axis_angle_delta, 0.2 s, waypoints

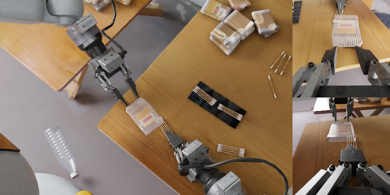R 392 -110 10, 21 93 -28, 97 -23 -1, 2. L 407 26 8, -17 -86 -49, -98 19 0, 36. Camera 126 -257 974, 30 24 -92, 63 -77 0

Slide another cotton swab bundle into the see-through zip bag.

right position: 0.1 -0.3 -0.4; rotation: -0.70 0.43 -0.57 0.4; gripper: 0.1
left gripper: 3.6
